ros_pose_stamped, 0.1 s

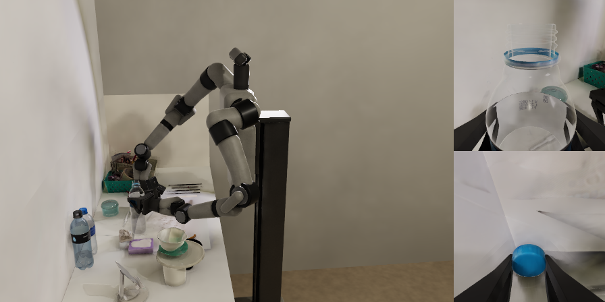R 449 -195 12, 1 -1 -100, 27 96 0, 29. L 458 14 156, 81 -59 5, -59 -81 -1, 57. Base. Camera 282 1641 935, -11 -93 -34, -99 12 0
right_pose: {position: {x: 0.4490, y: -0.1955, z: 0.0119}, orientation: {x: 0.134, y: 0.991, z: -0.002, w: 0.007}}
right_gripper: {position: 0.0290}
left_pose: {position: {x: 0.4577, y: 0.0142, z: 0.1562}, orientation: {x: 0.656, y: -0.216, z: 0.689, w: 0.222}}
left_gripper: {position: 0.0571}
base: {forward: 0.0000, left: 0.0000, turn_left: 0.000}

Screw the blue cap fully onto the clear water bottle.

right_pose: {position: {x: 0.4382, y: -0.1884, z: 0.0251}, orientation: {x: 0.132, y: 0.991, z: 0.004, w: -0.003}}
right_gripper: {position: 0.0000}
left_pose: {position: {x: 0.4577, y: 0.0143, z: 0.1561}, orientation: {x: 0.656, y: -0.216, z: 0.689, w: 0.222}}
left_gripper: {position: 0.0167}
